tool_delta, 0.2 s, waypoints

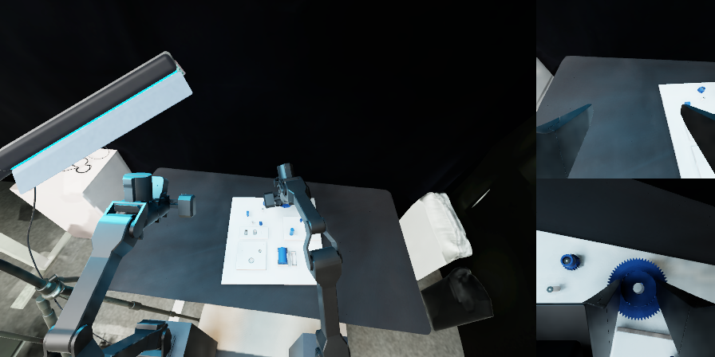R 83 790 575, -2 88 47, 98 -7 18, 29. L -290 574 419, 5 63 78, 100 0 -6, 86. Camera 861, 1 75 66, 100 -1 0

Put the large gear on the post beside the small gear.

R502486496500501497471 L500500500500500500500
